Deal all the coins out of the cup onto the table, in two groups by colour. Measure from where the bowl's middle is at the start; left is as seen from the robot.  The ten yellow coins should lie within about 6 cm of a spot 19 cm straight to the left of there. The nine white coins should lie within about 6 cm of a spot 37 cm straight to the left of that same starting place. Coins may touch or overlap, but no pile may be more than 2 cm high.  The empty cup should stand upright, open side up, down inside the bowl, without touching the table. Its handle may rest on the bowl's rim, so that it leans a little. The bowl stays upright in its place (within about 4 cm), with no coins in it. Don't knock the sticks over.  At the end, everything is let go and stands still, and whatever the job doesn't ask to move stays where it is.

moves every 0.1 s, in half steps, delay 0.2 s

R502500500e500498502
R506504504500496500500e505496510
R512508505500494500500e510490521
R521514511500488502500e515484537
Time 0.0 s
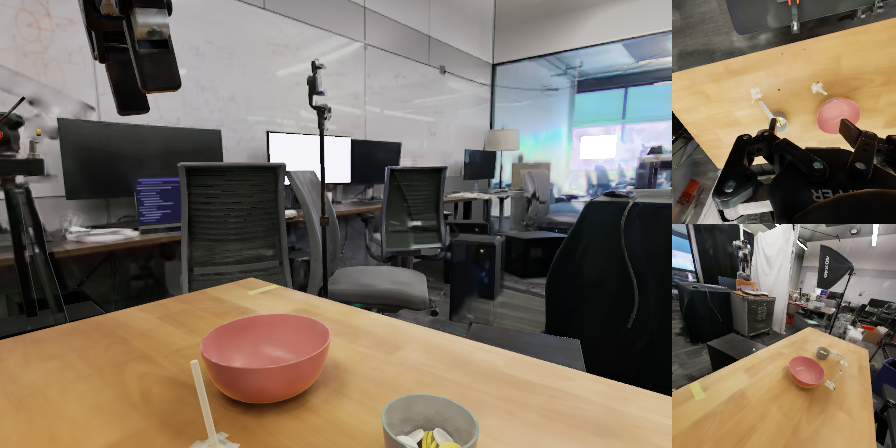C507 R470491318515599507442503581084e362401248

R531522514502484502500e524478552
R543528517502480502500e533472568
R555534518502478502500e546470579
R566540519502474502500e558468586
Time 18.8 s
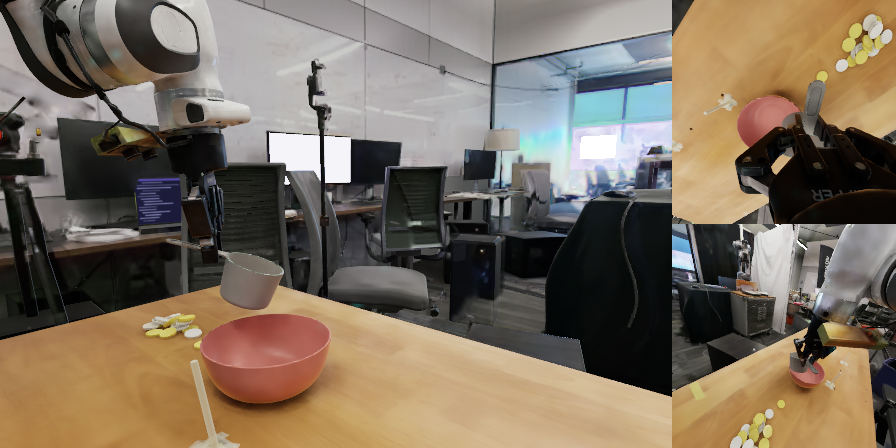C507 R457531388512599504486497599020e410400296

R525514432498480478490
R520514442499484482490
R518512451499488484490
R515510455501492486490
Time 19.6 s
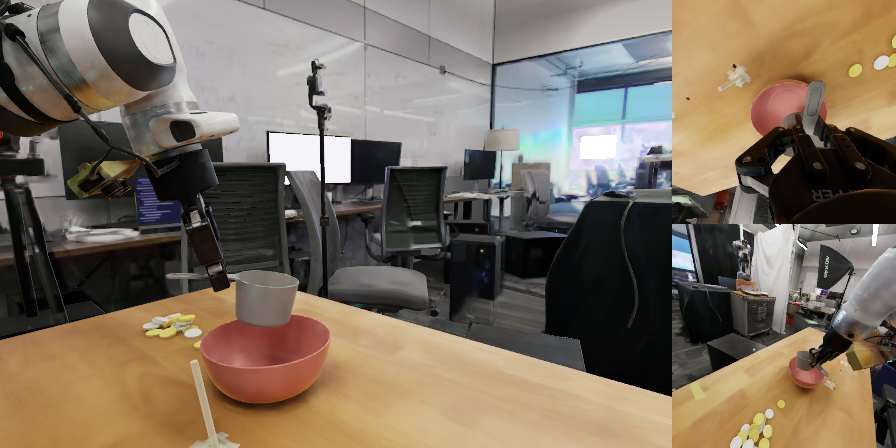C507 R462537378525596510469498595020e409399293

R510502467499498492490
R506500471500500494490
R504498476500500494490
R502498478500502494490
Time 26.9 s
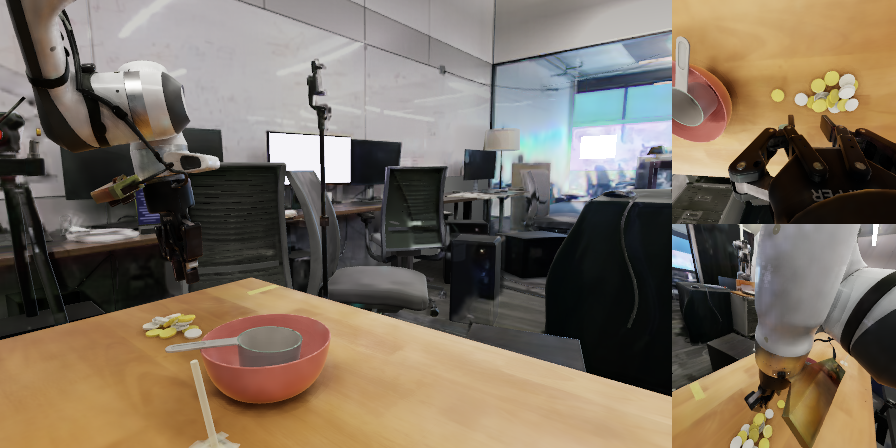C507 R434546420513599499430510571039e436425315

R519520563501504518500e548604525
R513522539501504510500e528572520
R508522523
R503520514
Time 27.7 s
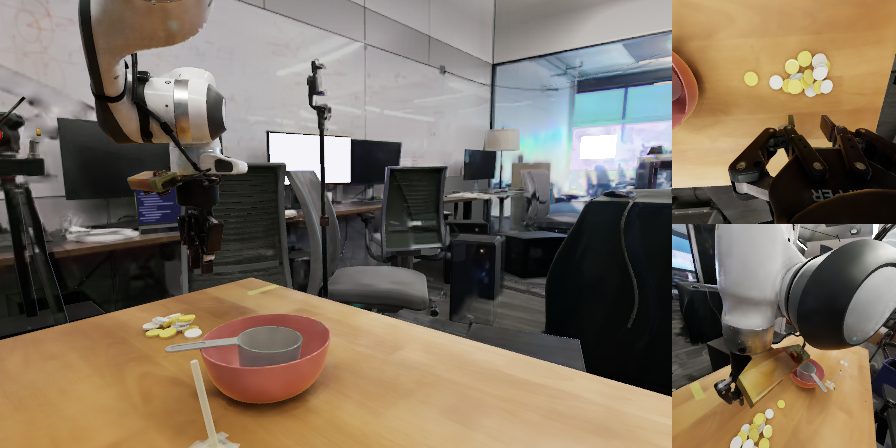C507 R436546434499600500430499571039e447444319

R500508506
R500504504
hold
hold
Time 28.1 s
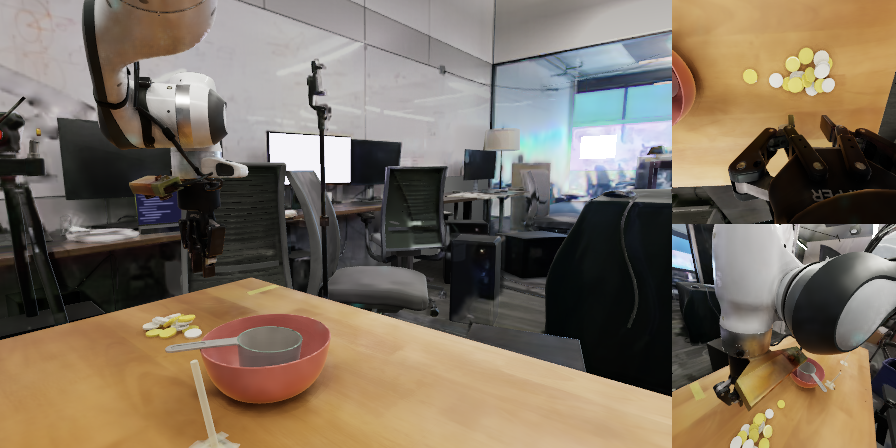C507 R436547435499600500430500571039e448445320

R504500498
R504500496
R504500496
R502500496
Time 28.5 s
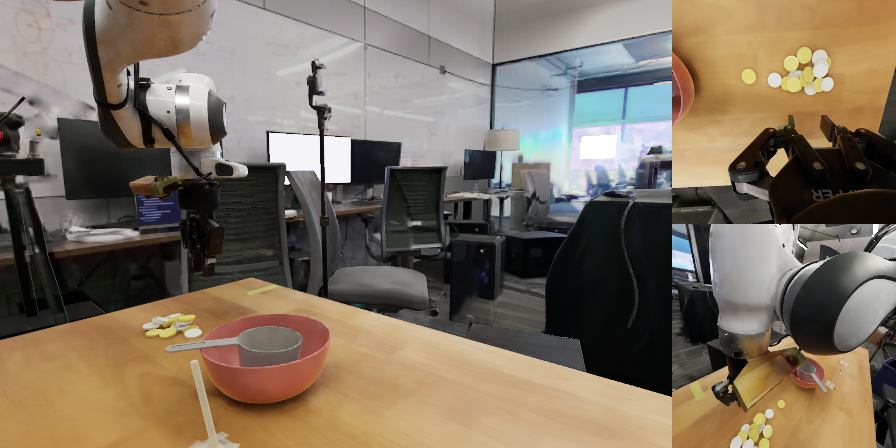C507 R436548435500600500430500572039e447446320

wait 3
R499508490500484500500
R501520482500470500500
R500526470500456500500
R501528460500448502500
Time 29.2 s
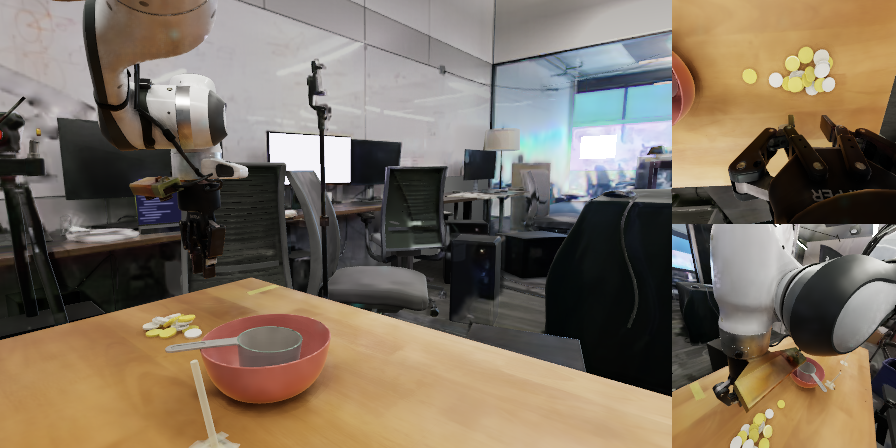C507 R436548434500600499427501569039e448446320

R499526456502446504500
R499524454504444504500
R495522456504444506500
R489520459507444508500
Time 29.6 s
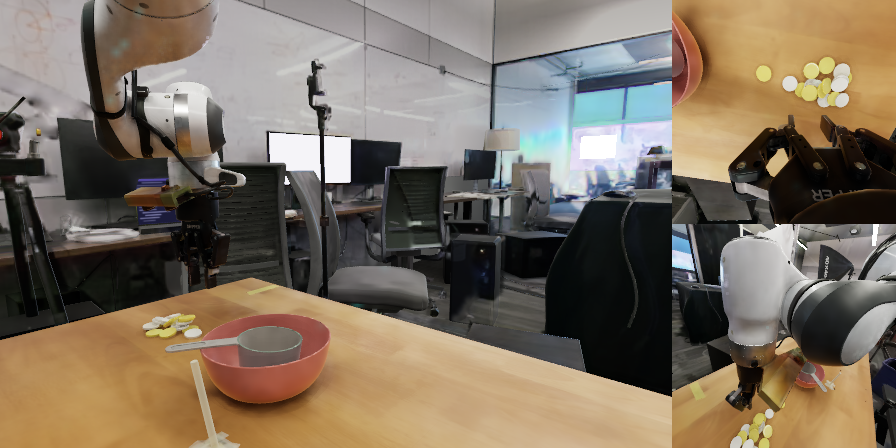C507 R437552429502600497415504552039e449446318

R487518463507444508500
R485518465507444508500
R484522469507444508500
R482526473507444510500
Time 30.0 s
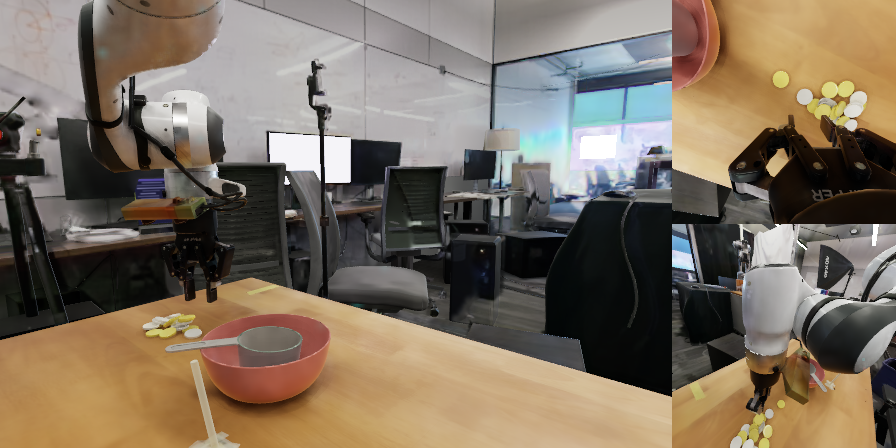C507 R439557422503600496404504529039e452446314

R481518487509458509500
R481518493509462509500
R484518499509464509500
R484520501509464509500
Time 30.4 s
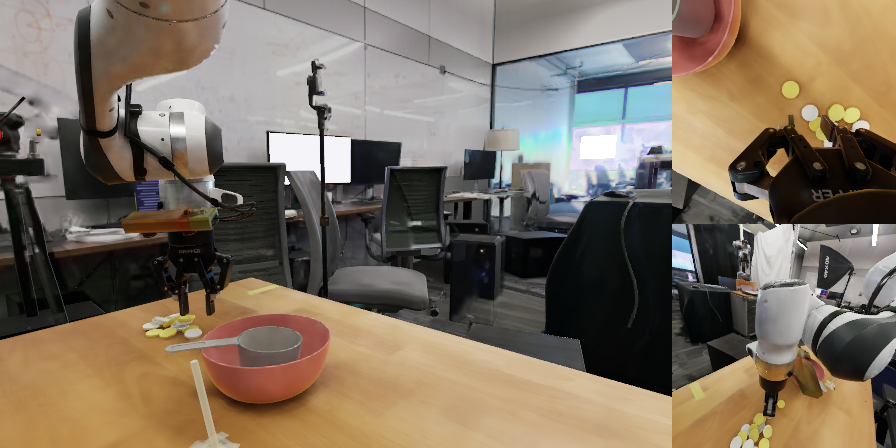C507 R439561417504600496400504506039e454446311

R484514505509472509500
R484514507509476509500
R487514509509476509500
R487516509509476509500
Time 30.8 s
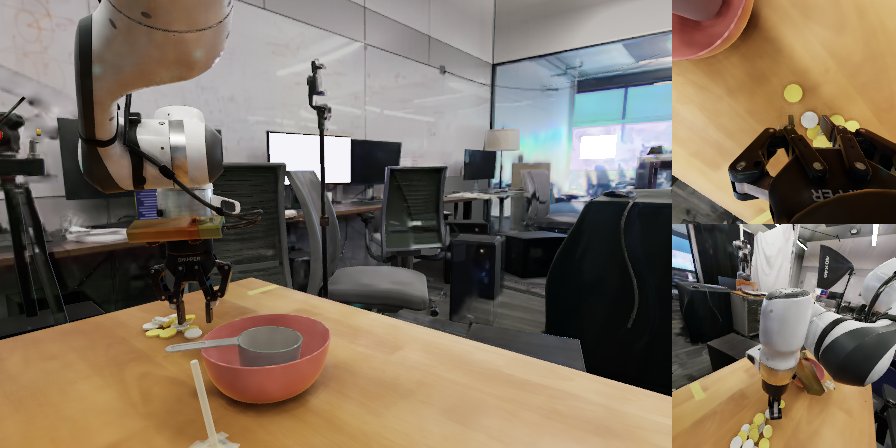C507 R438564415504600496400503492039e456448310

R487518509509474507500
R487518509509476507500
R487512511509480507500
R487506513509486509500
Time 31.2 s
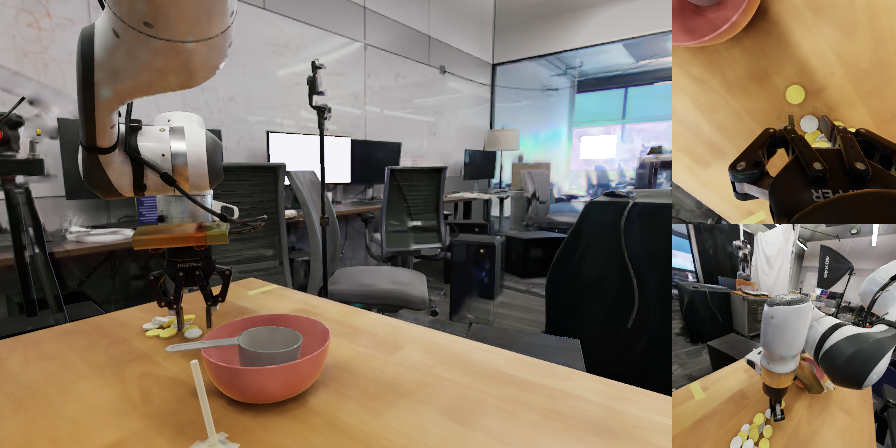C507 R438567414504600496402503481039e456450310

R487502513509492507500
R489500515509494507500
R489498515509494507500
R489498515509494507500
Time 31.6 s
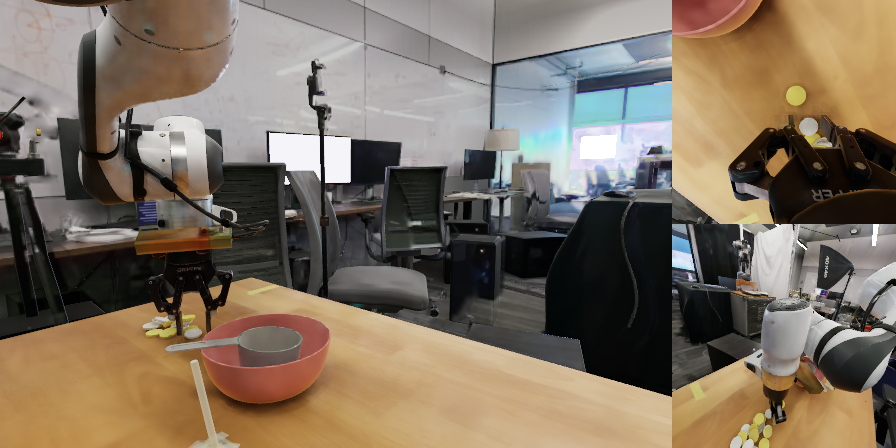C507 R438568414503600496403502478039e457451310

R491500511507496508500
R492500507504498506500
R494498502
R494496500
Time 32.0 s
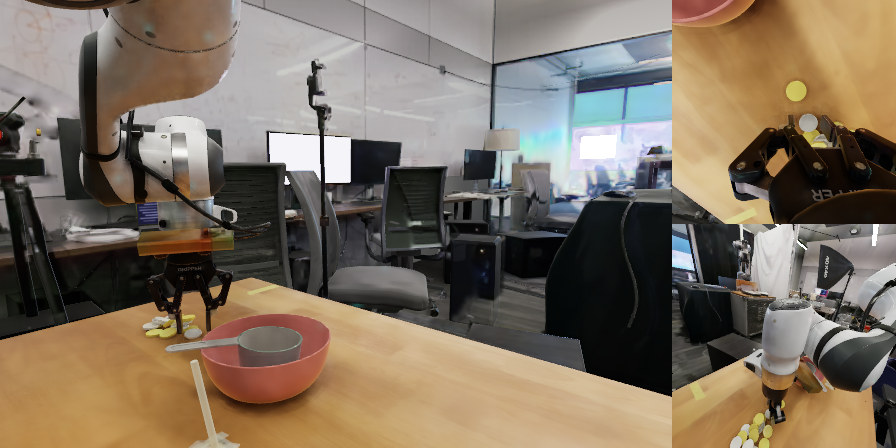C507 R437568416501600499403501476039e457451310

R494496500
R496496500
hold
hold
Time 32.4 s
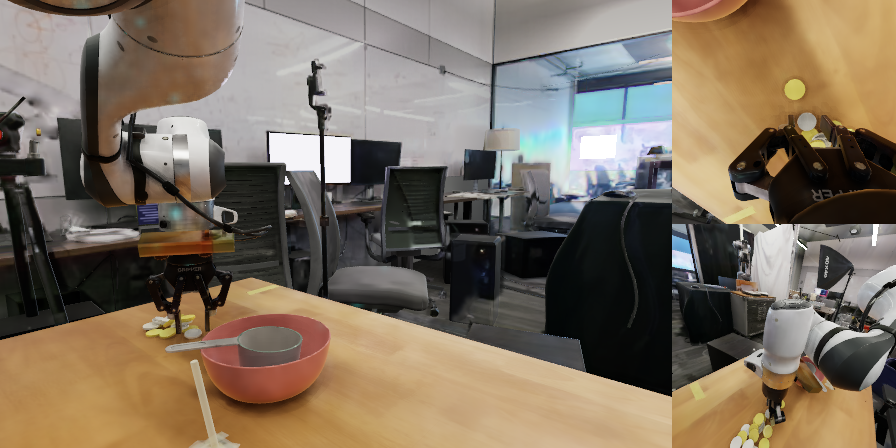C507 R436568416499600500403499475039e458452309

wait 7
R500506498
R498510498
R498516498
R498520498
R498522498
R498524500
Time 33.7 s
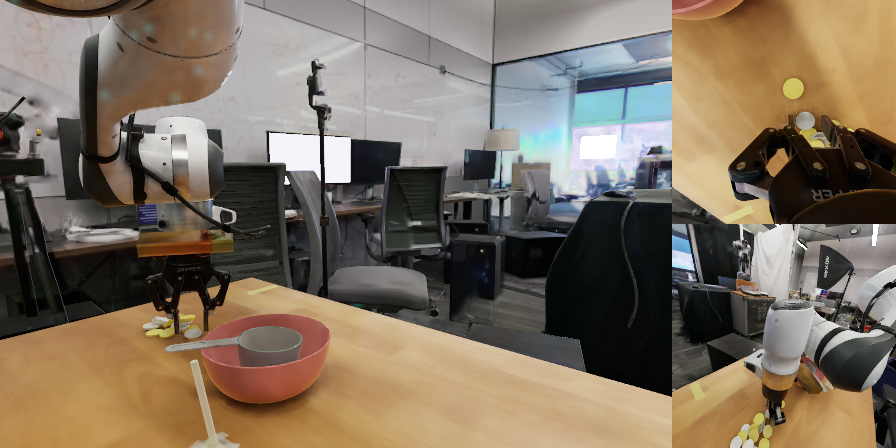C507 R436568416499600500403499475039e458453309

R500522504
R500520506
R501516508
R501514510
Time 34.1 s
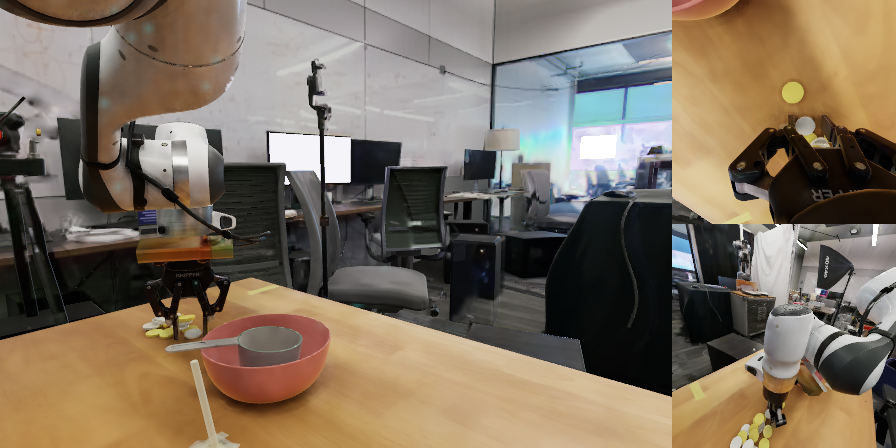C507 R436570415499600499403499474039e458454309

R501514510
R501514510
R501514510
R501514510
R501514508
R501514508
R500514504
R500514502
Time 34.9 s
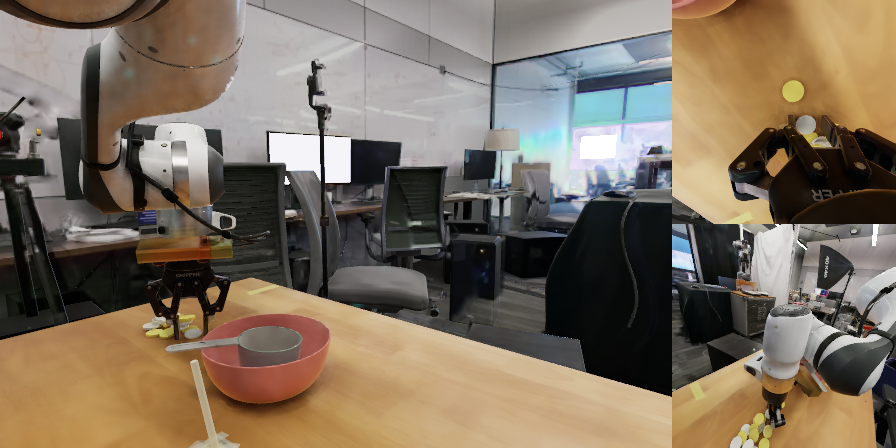C507 R436570416500600500403500475039e458454310

R500514500
R500514500
R500514500
R500514500
R500514500
R500514498
R500514498
R498514498
R498510498500500500477
R498508498500500500477
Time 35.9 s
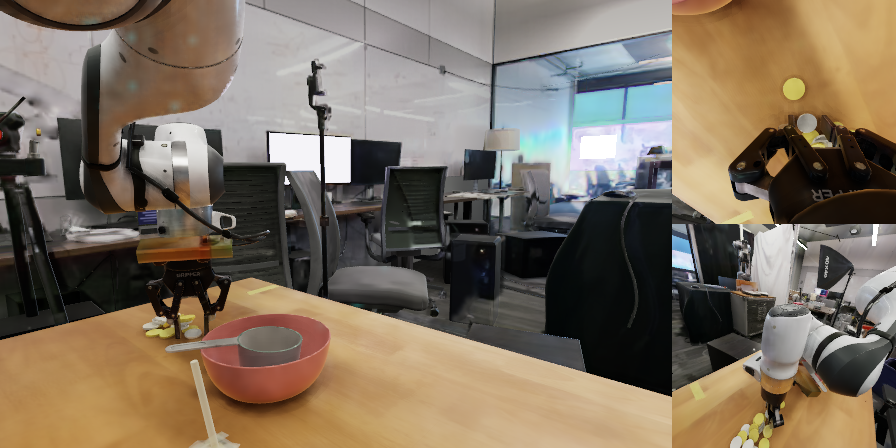C507 R436570416500600500403500475039e458454310

R496478496500500502480
R493448492498500502489
R481436515498496506490
R467424539499492510490
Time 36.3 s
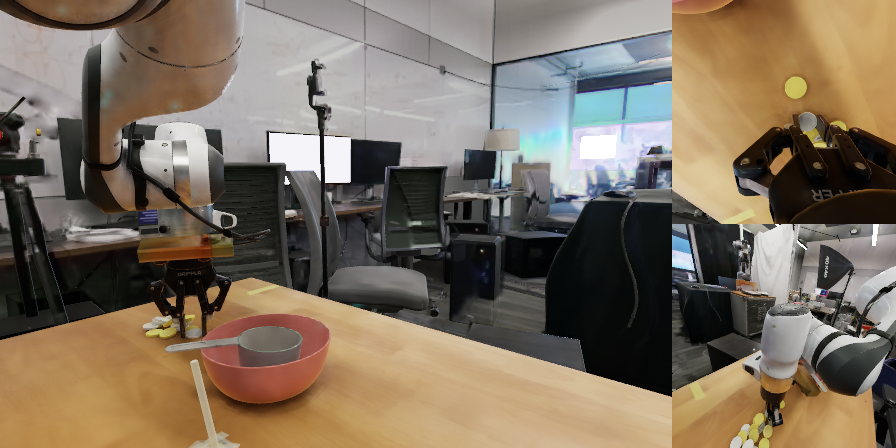C507 R437570417501600500403501476027e457454311

R462422551497488510490
R454438562495486516490
R447454570494486523490
R445468574494486529490
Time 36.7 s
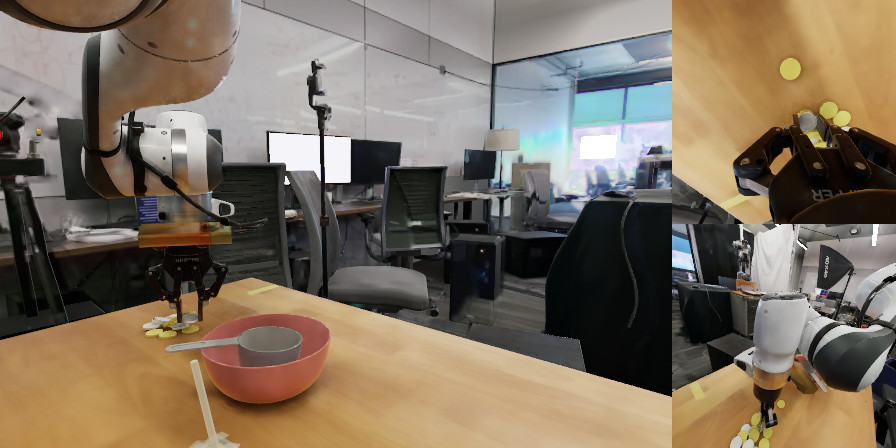C507 R433564423497600502404498473027e456454313

R444482578494486527490
R444490580496486524490
R444494582496486524490
R449500572497486510490
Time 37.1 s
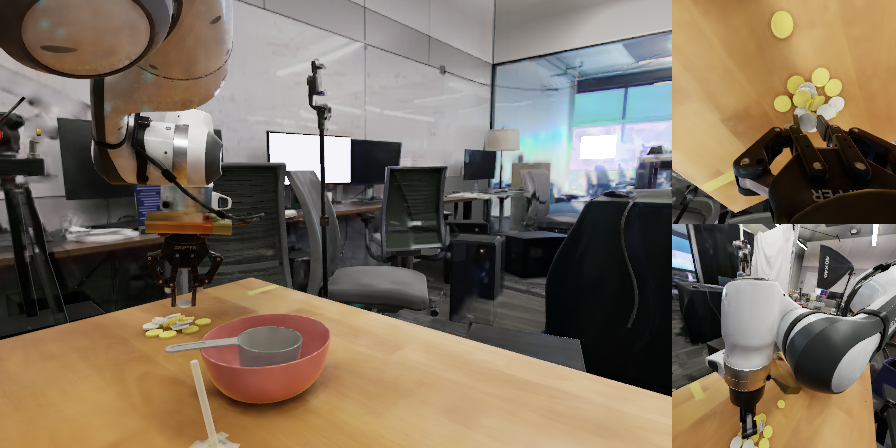C507 R425562434490599501406491468027e451458321

R459504563496486498490
R466508555497488488490
R476512552499488480490
R491512535497490484490
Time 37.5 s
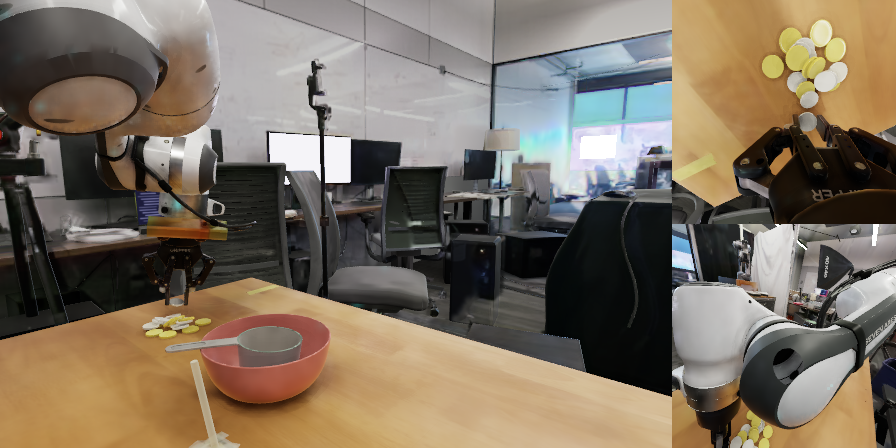C507 R417565445487599501408488463027e444465331

R501510518497496490490
R512504505
R520500497
R519496491496500502514
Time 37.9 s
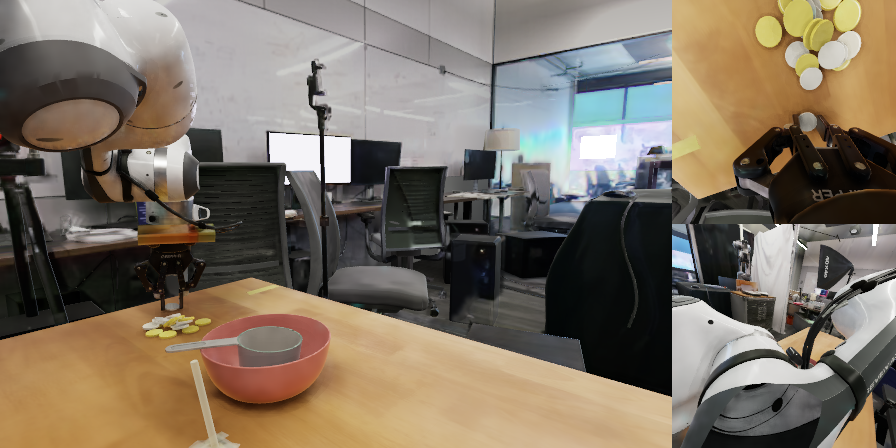C507 R413570451495600501409496459027e436468337

R515496489496500502513
R511474489495500514513
R509450489494500527500
R508430477494492531500
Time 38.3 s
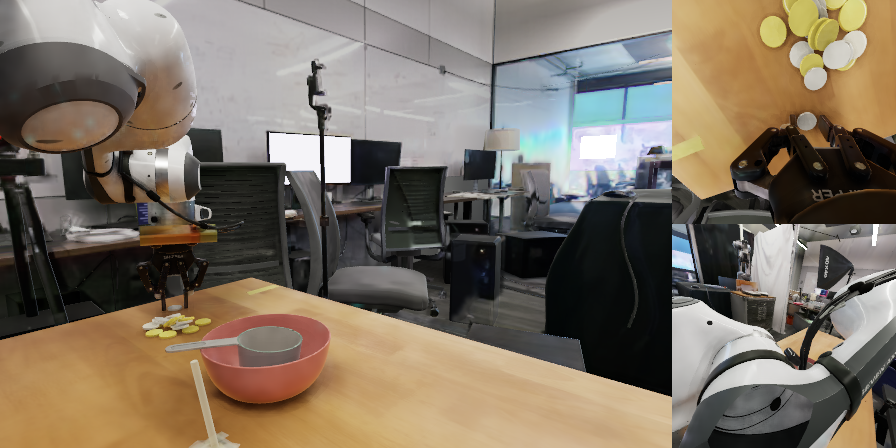C507 R414570452496600501409497459037e436468338

R505416464494484533500
R504432448498480522500
R499452438497478516500
R495468430499480508500
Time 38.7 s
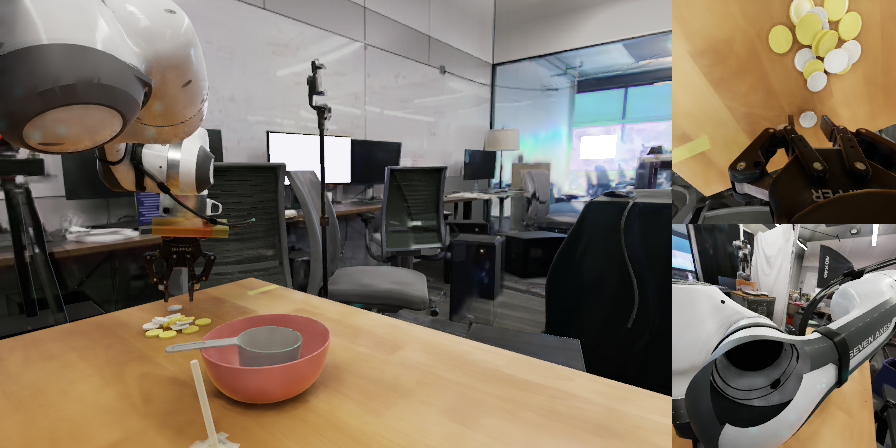C507 R417564450486599501411488457040e440468335

R494472442498484506500
R497476456500484496500
R502478470501486488500
R502480478503486482500
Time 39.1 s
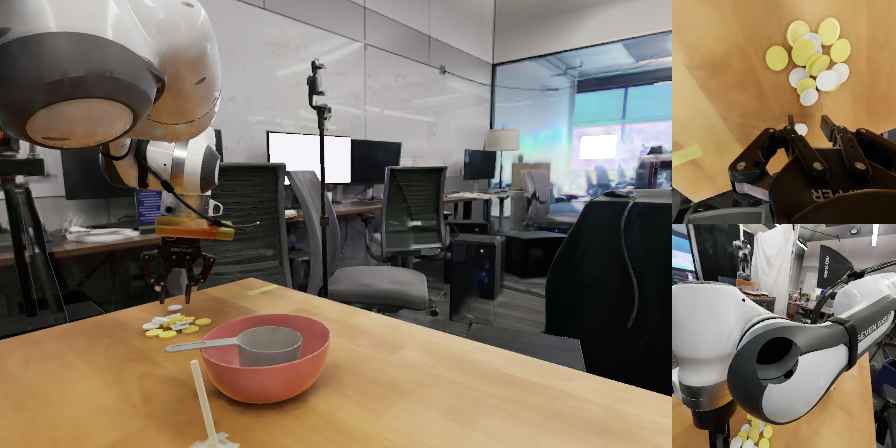C507 R417565444483599498414485452040e444467331

R505476482503490486500
R509478483503492484500
R513480483503494482500
R513484483503494480500
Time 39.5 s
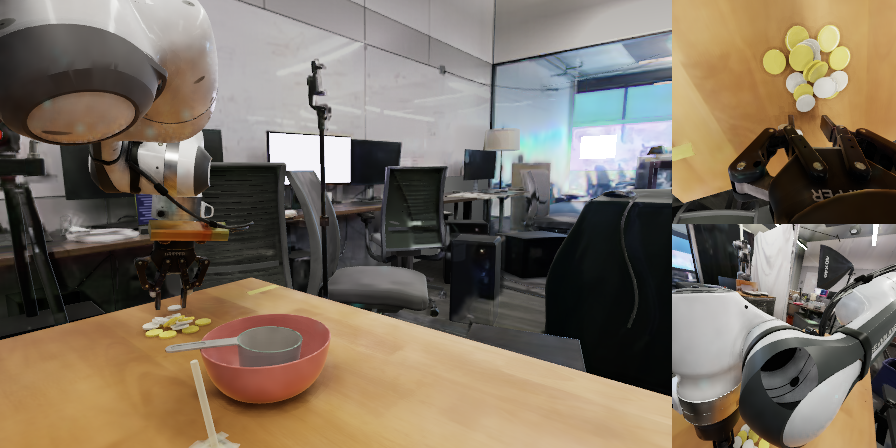C507 R416567442489599498416490447040e445466330

R511484483503494480500
R511480485503496484500
R511474487503496490500
R511468489501498492500
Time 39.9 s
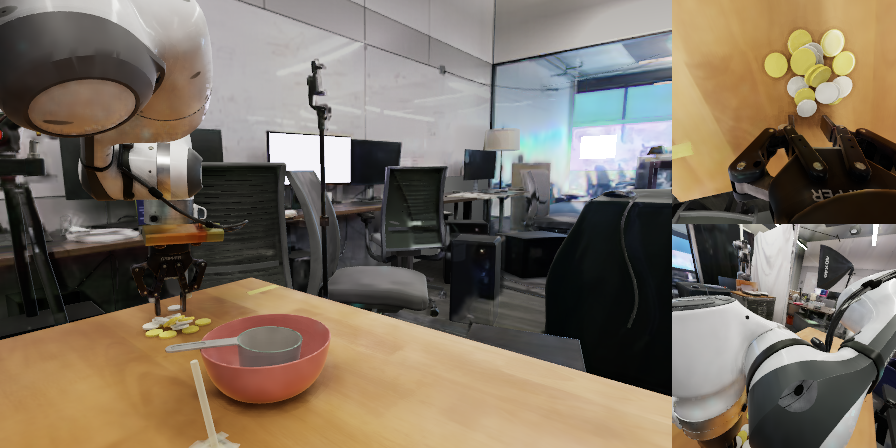C507 R416569441496600499417496445040e444465331

R511468491
R511468491
R509468491
R507472491
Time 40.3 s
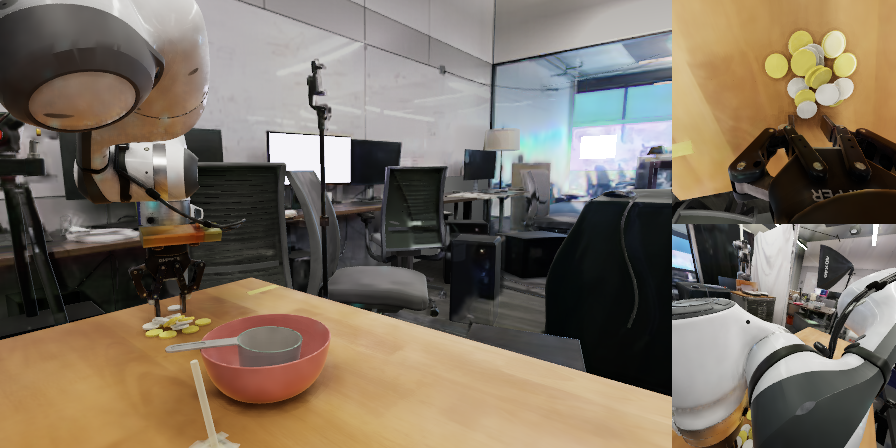C507 R416569441498600499417498444040e444464331

R505478490
R503490490
R499498490
R498504494
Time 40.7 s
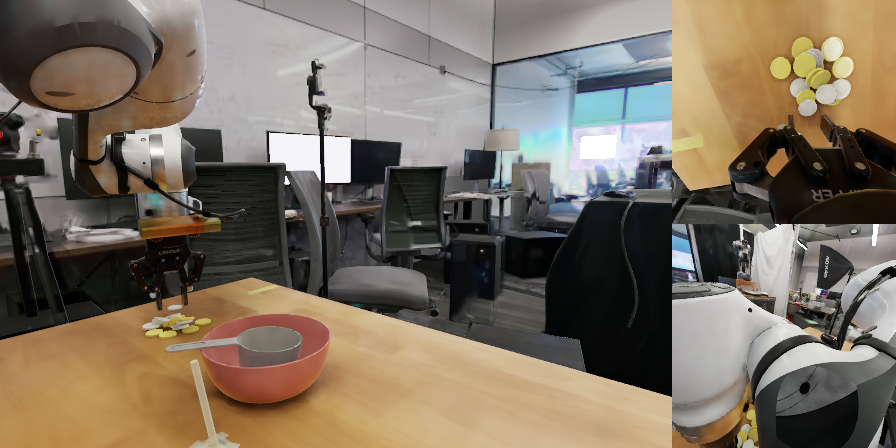C507 R418565441502600500418502443040e444461330

R494504498
R494502502
R494500504
R494500506
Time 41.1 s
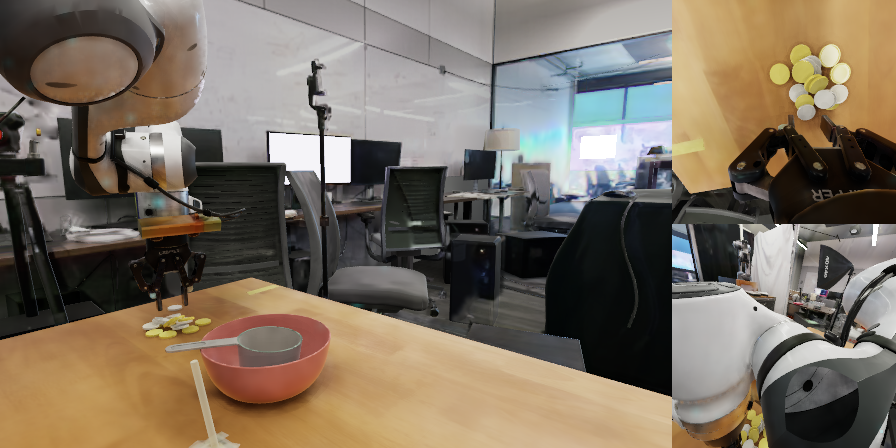C507 R418565439502600499417501444040e444460329

R496500506
R496500506
R496500506
R496500506
R496500506
R498500506
R498500504
R500502504
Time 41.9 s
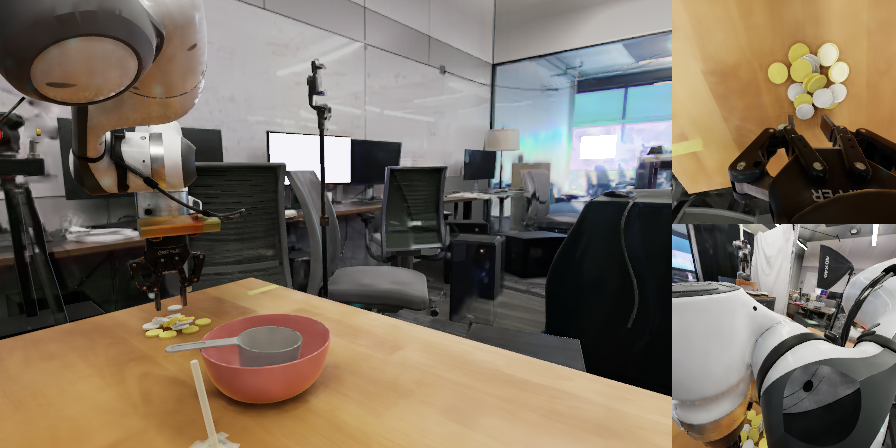C507 R418565439501600499417500444040e444460329

hold
hold
hold
hold
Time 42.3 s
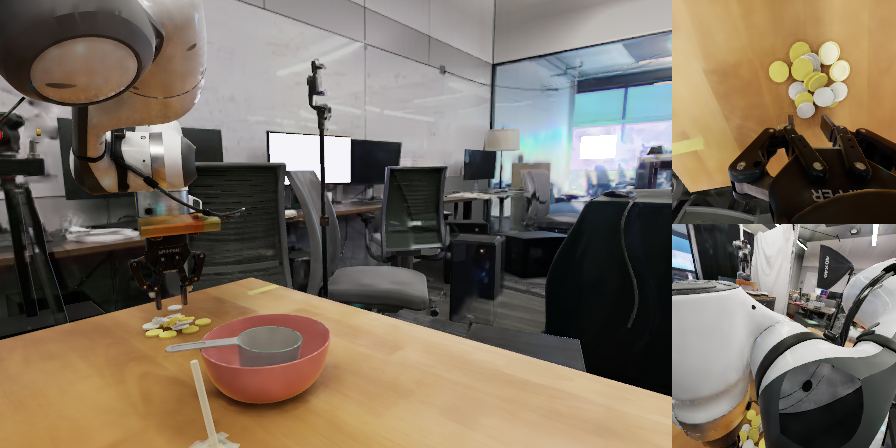C507 R418565440501600500417501444040e444460330

hold
hold
hold
hold
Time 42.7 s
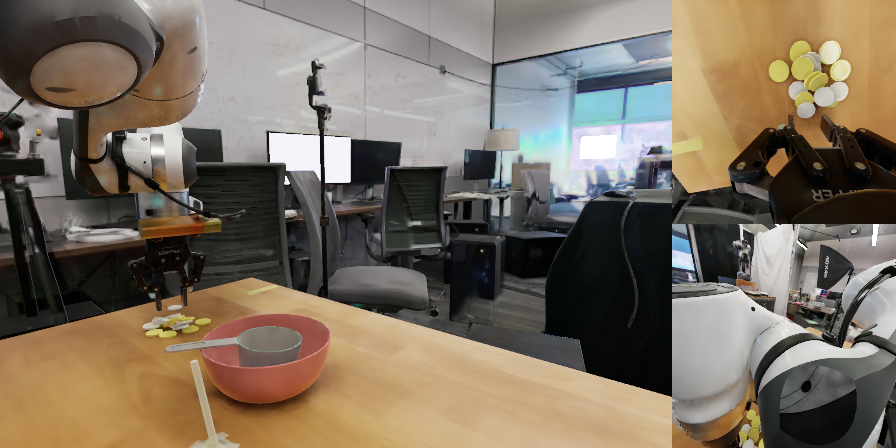C507 R418565440500600500417500444040e444461330

hold
R500504496
R502508494
R502514494
R502516496
R504518496
R506520498
R508520499
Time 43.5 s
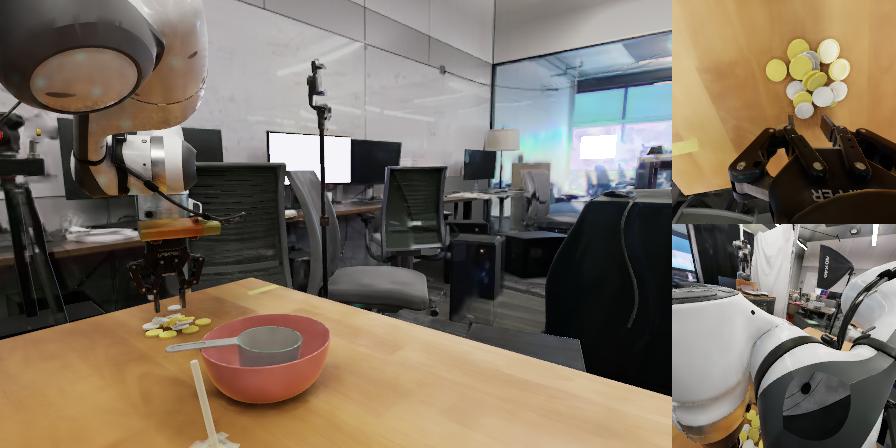C507 R417567439499600499417499444040e444462330

R510522501
R510522503
R510520505
R511520507
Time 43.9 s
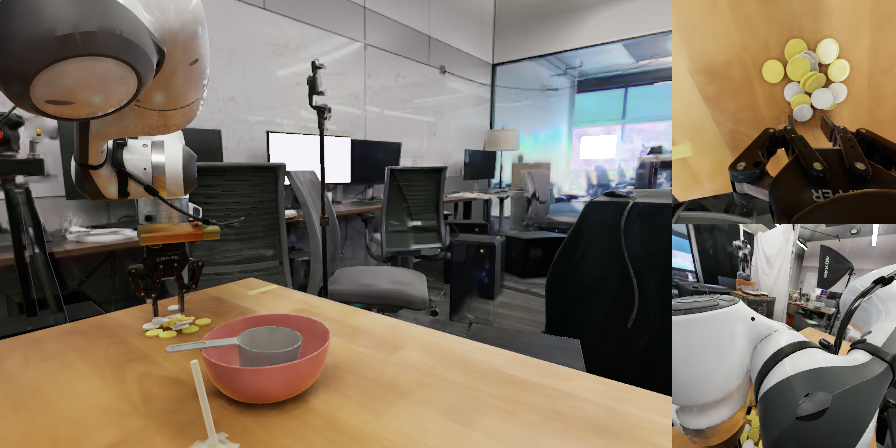C507 R416568439498600498417498444040e445463330

R511518507504498496500
R511514507504498496500
R511512507504500494500
R511512507504500494500
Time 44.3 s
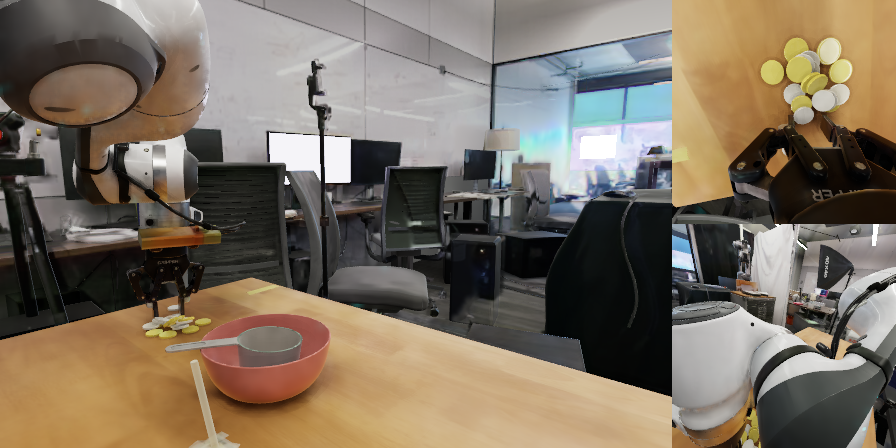C507 R416570439498600498417497444040e444464330

R508512505504500494500
R508512505504500494500
R508512503504500496500
R508510501
R500500500500500500500
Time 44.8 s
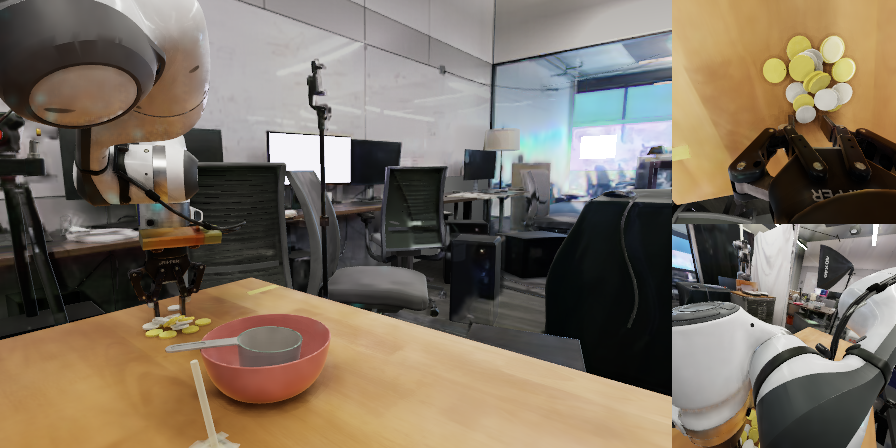C507 R417570439498600499418498443040e444464330

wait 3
R504506500500500498477
R508510499502500496477
R506480498500500504479
R500450494499500512489
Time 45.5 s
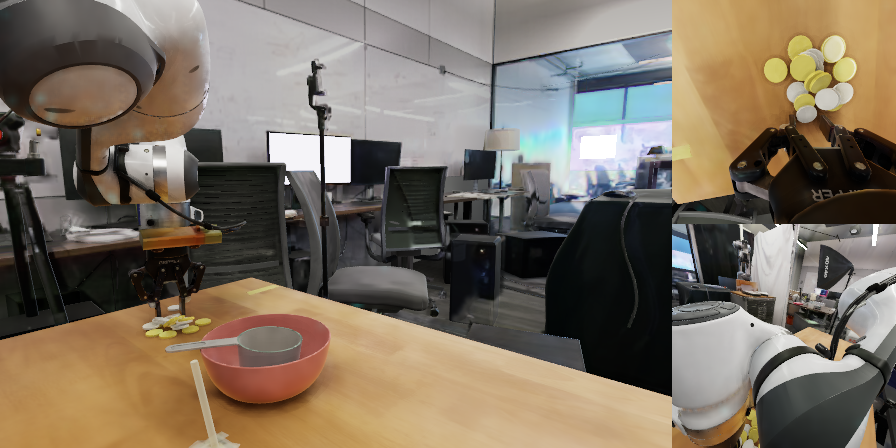C507 R417570440499600499417499444028e445464330

R498442494495514520490
R498438494492530525490
R496448494489540521490
R488458497485548517490
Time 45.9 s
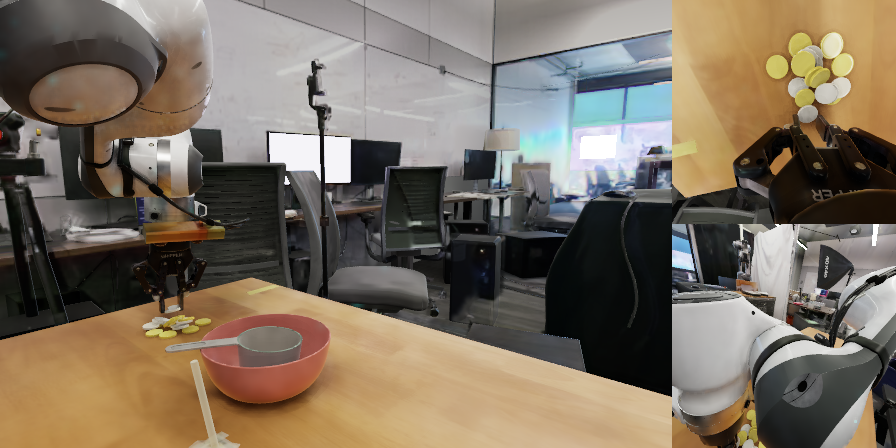C507 R417566441493600500416494446026e445463330

R478472502483550515490
R472480506483552515490
R471490510483554513490
R471498512483554513490
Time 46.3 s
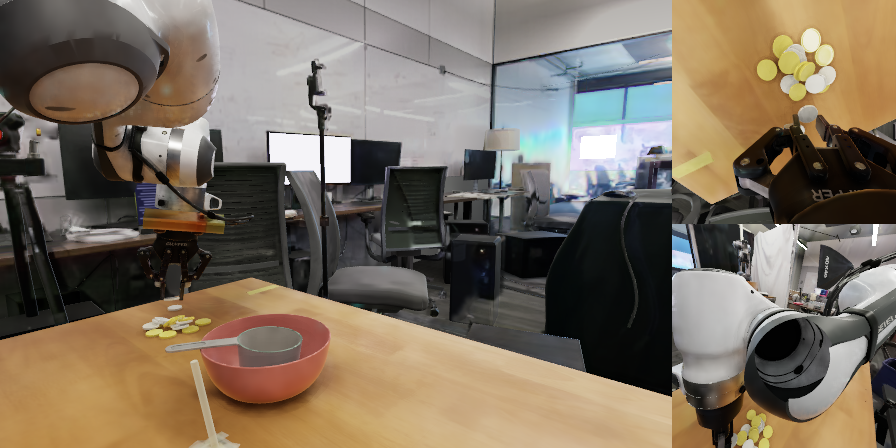C507 R416561443484599499406484469026e445463329

R475506512481554515490
R477512510481554515490
R484518507482554507490
R488524503484554501490
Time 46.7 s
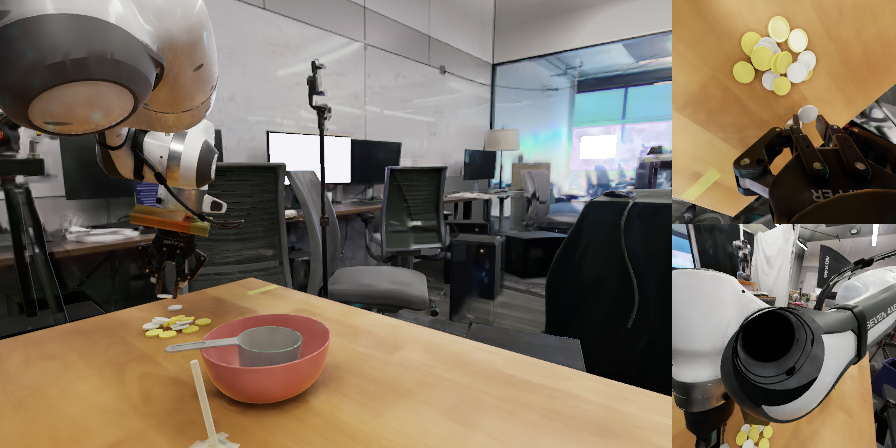C507 R412561446478597499403478491026e444465331

R492524499489538493490
R494524500493524488490
R500518498497514490490
R506512498497508492490
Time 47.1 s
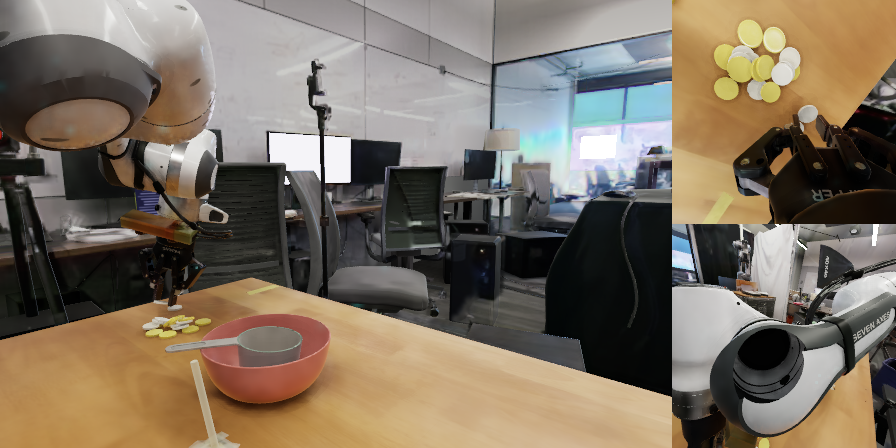C507 R410565447476597498404477514026e442468333

R510504497499506492514
R512498497500506494513
R510474497498506506513
R508450495497504518500
